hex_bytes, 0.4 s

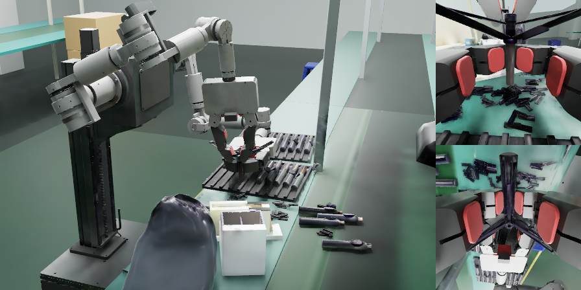R 67 654 1667, 10 99 11, -98 8 18, 31. L 80 715 1717, -27 0 -96, -96 12 27, 2. Camera 852, 0 34 94, 100 0 0

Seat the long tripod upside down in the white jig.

7F08057738087F080D39C80A8028057FF8067FEFFF
